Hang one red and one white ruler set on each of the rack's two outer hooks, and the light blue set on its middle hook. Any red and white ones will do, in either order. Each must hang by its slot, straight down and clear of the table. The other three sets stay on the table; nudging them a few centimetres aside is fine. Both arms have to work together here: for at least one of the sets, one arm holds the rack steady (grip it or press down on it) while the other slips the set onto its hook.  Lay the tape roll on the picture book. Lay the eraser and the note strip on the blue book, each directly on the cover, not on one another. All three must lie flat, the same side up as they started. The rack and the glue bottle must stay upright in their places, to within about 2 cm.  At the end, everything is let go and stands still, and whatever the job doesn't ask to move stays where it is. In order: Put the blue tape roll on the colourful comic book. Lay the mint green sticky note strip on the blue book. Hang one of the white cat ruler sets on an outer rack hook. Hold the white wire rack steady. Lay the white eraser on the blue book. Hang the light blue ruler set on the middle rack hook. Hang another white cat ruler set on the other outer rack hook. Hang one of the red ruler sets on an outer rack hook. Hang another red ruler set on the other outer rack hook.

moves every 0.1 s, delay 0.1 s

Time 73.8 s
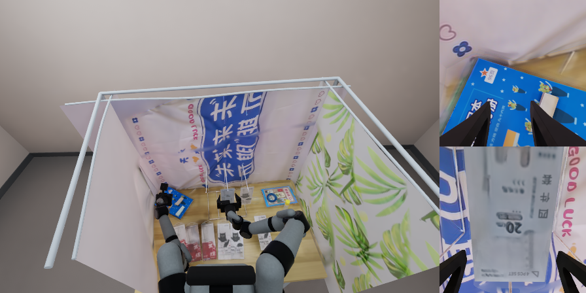C548 R505768403491523597400501491089e570699330 L409803423513564576599500483038e447760310

R504499486499500500500
R508498471497500499500
R512499463495500499500
R523506479490501499500
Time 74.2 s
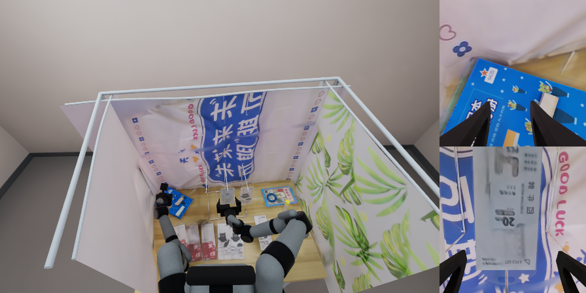C548 R505769394489528596401500489089e572697329 L409803423513564576599500483038e447760310

R530513491485502498500
R524510498489502498500
R522509499489501499500
R524516498484500499500
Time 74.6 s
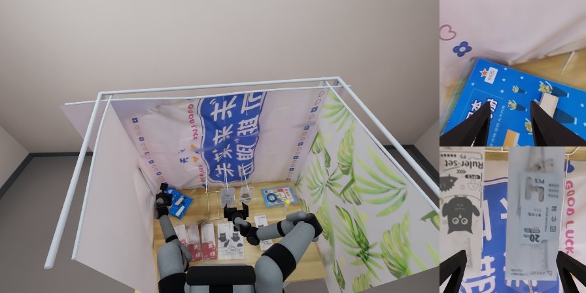C548 R514774390492544589400501491089e578691324 L409803423513564576599500483038e447760310

R531520497481501498500
R535520498481502498500
R532519498481501498500
R534518499481501498500
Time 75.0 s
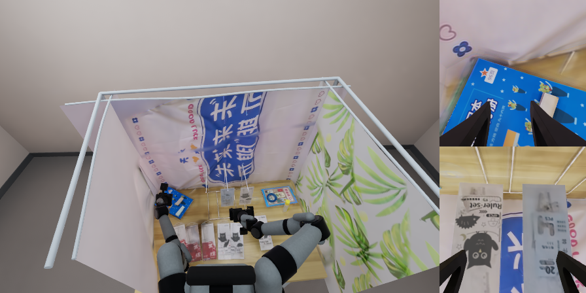C548 R523783387492567574401499489089e581686320 L409803423513564576599500483038e447760310

R534518499481501498500
R533519499481501498500
R532519499481501497500
R531520498481501497500
